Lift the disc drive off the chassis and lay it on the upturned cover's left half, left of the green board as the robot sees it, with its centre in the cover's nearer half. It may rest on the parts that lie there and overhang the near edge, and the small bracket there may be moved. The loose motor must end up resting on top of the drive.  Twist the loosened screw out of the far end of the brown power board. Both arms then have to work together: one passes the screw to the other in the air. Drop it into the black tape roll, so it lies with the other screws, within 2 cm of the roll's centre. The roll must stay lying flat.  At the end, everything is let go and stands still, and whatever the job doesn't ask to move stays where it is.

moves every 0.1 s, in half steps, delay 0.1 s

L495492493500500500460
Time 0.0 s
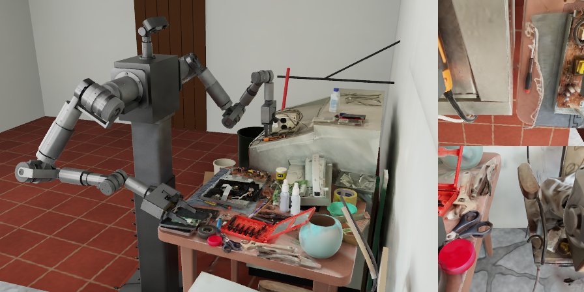C520 R478692592587536467465499406080e333667636 L569677784503600500464501407080e530655826

L487486483500500500460
L491490486500502500460e514482514
L495498493500502500470e512484521
L500500506502500499486
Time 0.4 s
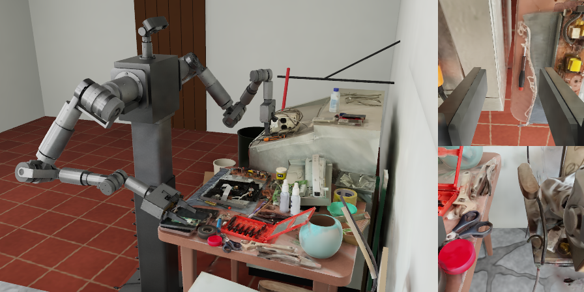C520 R478692592587536467465499406080e333667636 L568675782503600499464501407020e532654826

L497502499501500502495
hold
hold
hold
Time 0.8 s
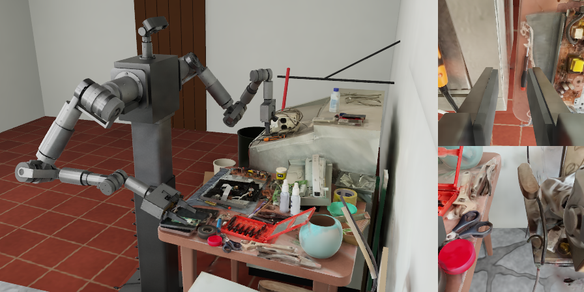C520 R478692592587536467465499406080e333667636 L568674782503600500464501407016e530656825

hold
L491518476e491512486
L466564414494500500500e464546449
L425608342487502500500e427582412
L384622293479502501500e394594385
L361602283475502503500e378586381
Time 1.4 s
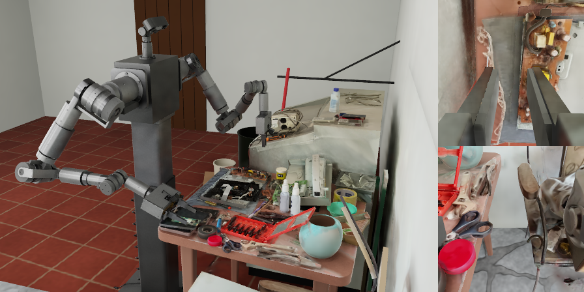C520 R478692592587536467465499406080e333667636 L556692754506599491466493406016e520665812

L365568311475502503500e384564398
L406532377482502502500e418536434
L454512451492502503500e464514473
L488502490
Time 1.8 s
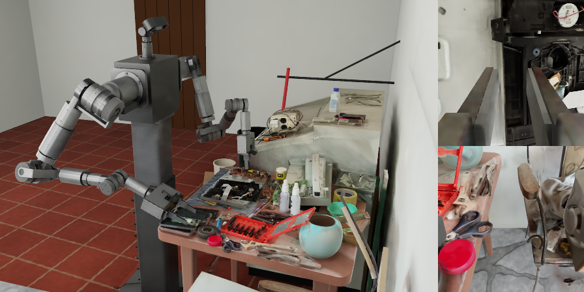C520 R478692592587536467465499406080e333667636 L537701727505598479465482408016e503676797

hold
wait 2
L496528499508500504500e499500496
L484588504524500506500e491502493
L473630514537502508500e485506488
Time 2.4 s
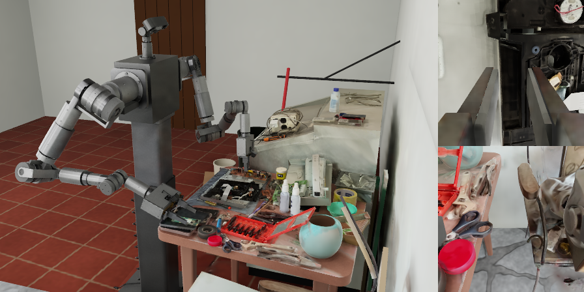C520 R478692592587536467465499406080e333667636 L536710727503599486466488407016e502676796

L472610517532502507500e488504490
L486546507514502503500e494502496
L497510503
hold
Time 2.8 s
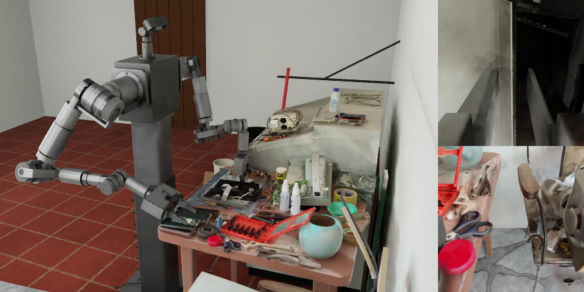C520 R478692592587536467465499406080e333667636 L533724729500600500465500406016e500677794

hold
hold
L500500500500500500484
L500498500499500498484
hold
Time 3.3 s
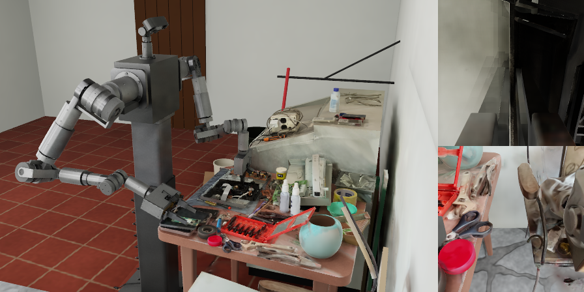C520 R478692592587536467465499406080e333667636 L533723729500600500465500406003e500677794

hold
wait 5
L509478497499504498498e502496489
L533420490498516490498e510484464
L550360486496526482498e518470438
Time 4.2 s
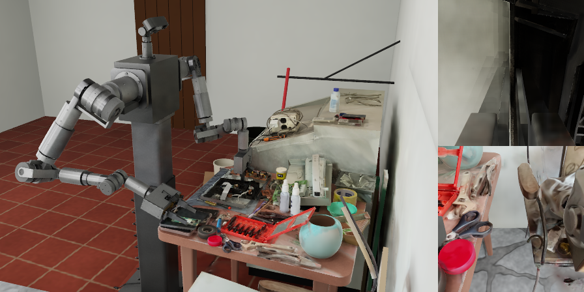C520 R478692592587536467465499406080e333667636 L536717729504600501459502409003e501675791

L549332488493528481498e517460425
L535346496494524483498e515460431
L516398498496516489498e510472452
L505460496497506497498e503488480
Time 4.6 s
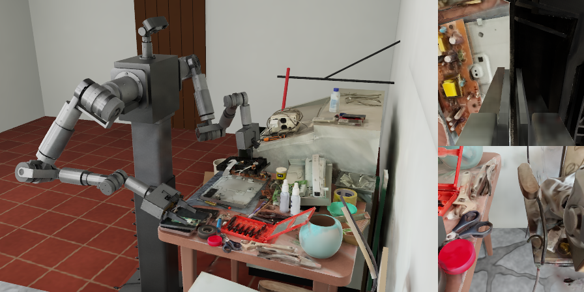C520 R478692592587536467465499406080e333667636 L543687729515599496444505417003e503669780

L501492496
L500500500
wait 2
L503500497502502499498e504498499
L513500484503512497498e512492498
